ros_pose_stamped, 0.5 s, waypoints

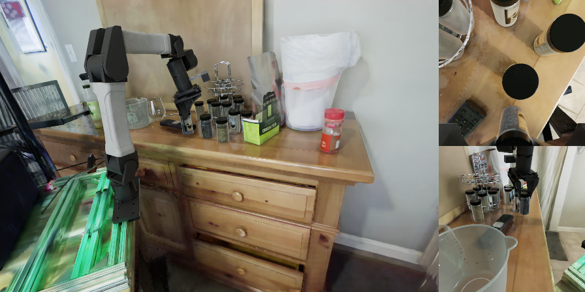R 244 209 99, 23 -8 -97, -25 -97 2, 41. Camera 138 -588 360, 25 85 -46, 94 -33 -9
pose: {position: {x: 0.2443, y: 0.2095, z: 0.0986}, orientation: {x: 0.985, y: -0.121, z: 0.122, w: 0.026}}
gripper: {position: 0.0415}

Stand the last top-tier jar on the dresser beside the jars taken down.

pose: {position: {x: 0.2443, y: 0.2094, z: 0.0849}, orientation: {x: 0.988, y: -0.118, z: 0.096, w: 0.020}}
gripper: {position: 0.0283}
